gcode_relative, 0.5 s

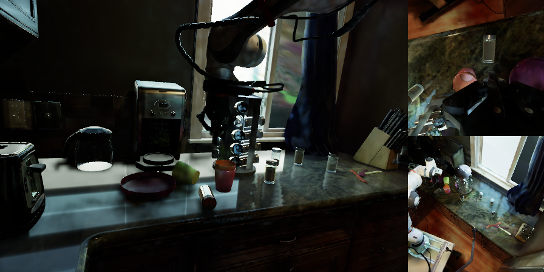R 623 116 196, -5 3 -100, 47 88 0, 0. Camera 80 583 349, 77 -60 -19, -60 -80 7

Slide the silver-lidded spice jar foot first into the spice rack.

G91 G1 X-7.0 Y7.3 Z-12.6 A-4.1 B-7.1 C0.2 S52.5
